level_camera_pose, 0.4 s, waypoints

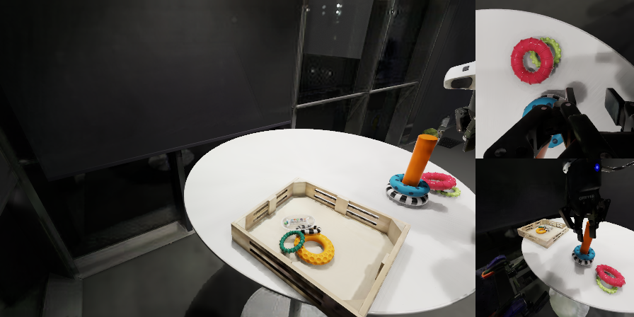R 559 262 487, 27 95 14, 7 13 -99, 37. Camera 444, -2 47 88, 100 4 0
R640566372527595514507513401037

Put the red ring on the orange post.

R650589395516597481535477409038
